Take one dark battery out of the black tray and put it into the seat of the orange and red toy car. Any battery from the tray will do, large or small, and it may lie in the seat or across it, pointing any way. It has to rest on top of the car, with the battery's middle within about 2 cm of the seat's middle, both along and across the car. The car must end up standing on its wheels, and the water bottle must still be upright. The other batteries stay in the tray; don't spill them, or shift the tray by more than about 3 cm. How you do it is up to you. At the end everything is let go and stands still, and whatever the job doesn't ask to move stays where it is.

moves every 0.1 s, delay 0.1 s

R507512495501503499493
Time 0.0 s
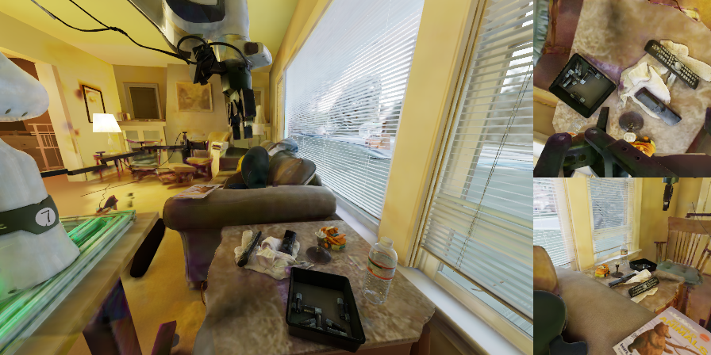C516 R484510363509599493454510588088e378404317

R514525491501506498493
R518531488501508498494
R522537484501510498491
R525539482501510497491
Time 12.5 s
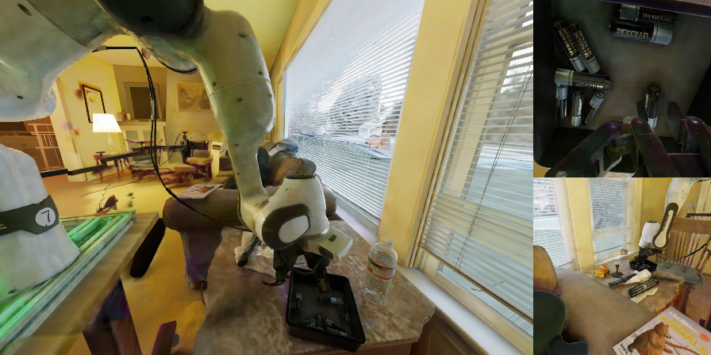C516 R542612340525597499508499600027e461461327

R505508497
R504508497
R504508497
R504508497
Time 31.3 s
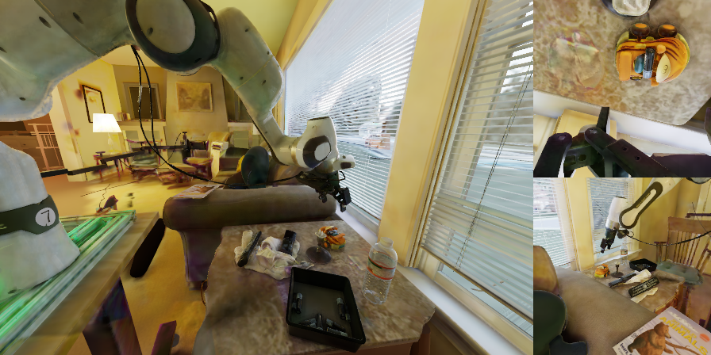C516 R568575402531594514454502589088e458462340

hold
hold
hold
hold
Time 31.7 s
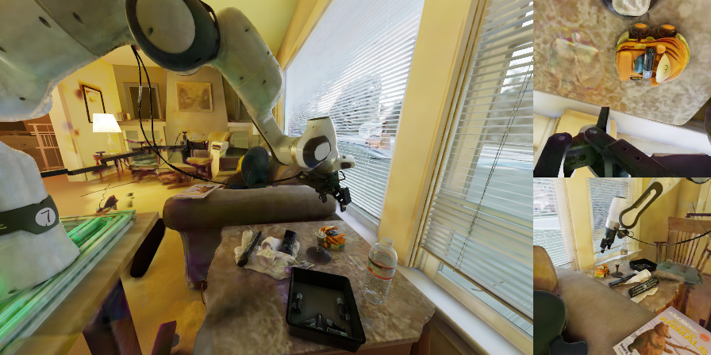C516 R568575402531594514454502589088e458462340

hold
hold
hold
hold
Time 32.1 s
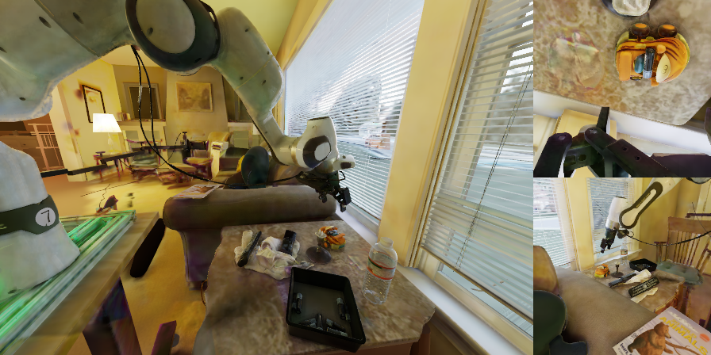C516 R568575402531594514454502589088e458462340

done
